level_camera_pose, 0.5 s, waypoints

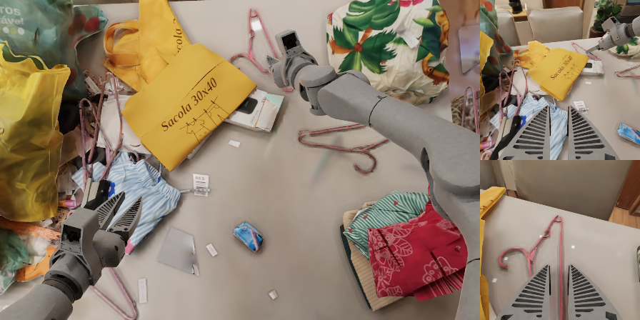R 3 1035 546, -26 75 62, 92 0 38, 33. L -311 851 132, 17 71 69, 97 0 -24, 32. Camera 1056, -9 97 24, 100 9 0
R501759386474575562592500538033 L422713283517571569597500476032

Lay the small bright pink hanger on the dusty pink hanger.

R501760386474574562592500538000 L422713283517571568597500476034
